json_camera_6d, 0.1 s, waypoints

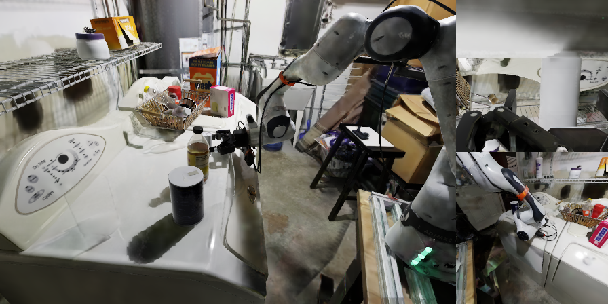R -84 -30 865, -98 17 -3, 12 53 -84, 84. Camera 468, 5 -85 -52
{"arm": {"position": [-0.084, -0.030, 0.865], "rotation": [0.130, 0.833, 0.537, 0.116, 0.525, -0.843], "gripper": 0.084}}

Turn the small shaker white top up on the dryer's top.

{"arm": {"position": [-0.007, -0.055, 0.859], "rotation": [0.130, 0.834, 0.536, 0.116, 0.524, -0.844], "gripper": 0.084}}
